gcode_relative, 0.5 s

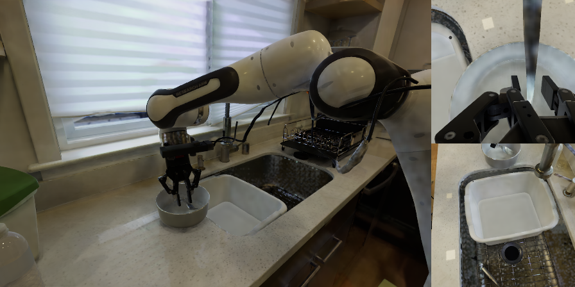R 555 222 80, -38 3 -92, 15 99 -3, 32. Camera 37 447 473, 79 -51 -34, -54 -84 2

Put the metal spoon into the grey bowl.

G91 G1 X0.4 Y1.5 Z-16.7 A0.0 B1.5 C-0.7 S0.4
